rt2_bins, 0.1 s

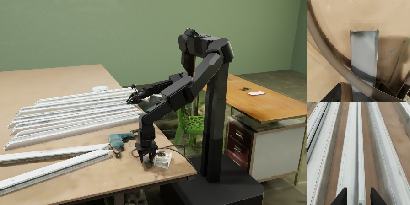R 399 -357 52, 92 4 -40, 4 -100 0, 26. L 518 396 15, 0 -10 -100, -100 5 0, 41. Camera 947 1683 820, -32 -88 -34, -94 34 0

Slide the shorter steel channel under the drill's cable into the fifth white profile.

0 128 128 128 128 128 128 186 128 128 128 128 128 128 149
